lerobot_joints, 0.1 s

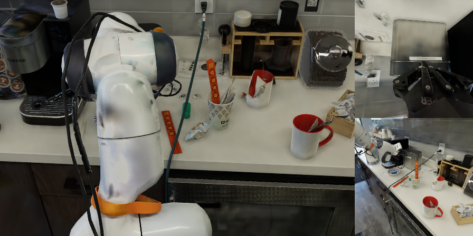R joints 17 29 -1 -111 9 203 -8, 790 196 182, 86 19 -48, -21 98 0, 1. Camera -465 -130 901, 78 10 -62, 11 -99 -2
{"j1.pos": 16.6, "j2.pos": 29.4, "j3.pos": -0.8, "j4.pos": -110.8, "j5.pos": 9.0, "j6.pos": 202.6, "j7.pos": -7.7, "grip.pos": 1}

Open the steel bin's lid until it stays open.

{"j1.pos": 17.7, "j2.pos": 30.4, "j3.pos": -1.6, "j4.pos": -109.4, "j5.pos": 10.3, "j6.pos": 202.8, "j7.pos": -8.7, "grip.pos": 0}
